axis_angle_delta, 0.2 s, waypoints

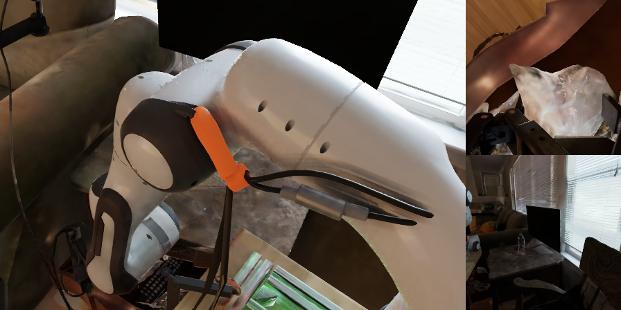R 534 -30 -113, 2 -2 -100, 86 -52 2, 71. Camera 118 309 875, 32 -60 -73, -82 -56 10

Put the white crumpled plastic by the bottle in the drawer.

position: 1.4 -1.5 -4.1; rotation: -0.59 -0.38 0.71 4.9; gripper: 3.1
